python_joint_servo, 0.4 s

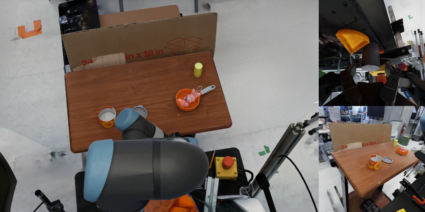R joints -187 -70 133 -135 -132 -65, 359 -73 58, -30 -64 -71, 91 -42 0, 62. Camera -124 81 1364, 48 -6 -88, -13 -99 0
arm.servo_j([-3.258, -1.230, 2.317, -2.357, -2.302, -1.134])
arm.gripper.move(0.062)

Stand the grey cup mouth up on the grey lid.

arm.servo_j([-3.268, -1.207, 2.328, -2.397, -2.306, -1.146])
